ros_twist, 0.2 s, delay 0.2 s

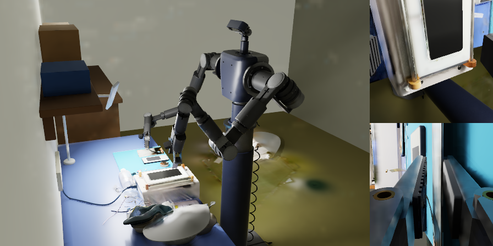R 483 -279 28, 27 91 -31, -1 -32 -95, 12. L 509 323 227, 0 -47 -88, -8 -88 47, 73. Camera 944 1676 920, -32 -88 -34, -94 34 0

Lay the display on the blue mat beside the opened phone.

right_twist: {linear: {x: -0.010, y: -0.043, z: 0.004}, angular: {x: 0.00, y: 0.00, z: 0.00}}
right_gripper: {position: 0.013}
left_twist: {linear: {x: 0.000, y: 0.000, z: 0.000}, angular: {x: 0.00, y: 0.00, z: 0.00}}
left_gripper: {position: 0.075}
